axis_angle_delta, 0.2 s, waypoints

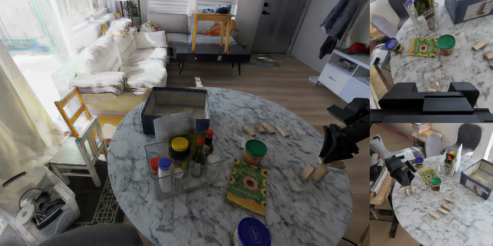R 368 -204 119, 40 55 -73, 65 -73 -20, 24. Camera 370 455 587, 59 -51 -62, -63 -78 5

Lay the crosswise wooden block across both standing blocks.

position: 0.2 0.1 0.0; rotation: 0.95 -0.29 -0.14 0.2; gripper: 1.8
